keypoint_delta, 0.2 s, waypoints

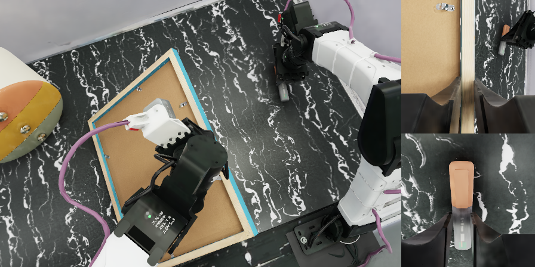R 236 730 385, -2 96 29, 100 -1 8, 22. L 6 543 161, 4 55 83, 76 -56 33, 15. Camera 757, 0 96 29, 100 0 0

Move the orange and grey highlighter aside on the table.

R526463479511496512468497512 L524521515466517491485494501
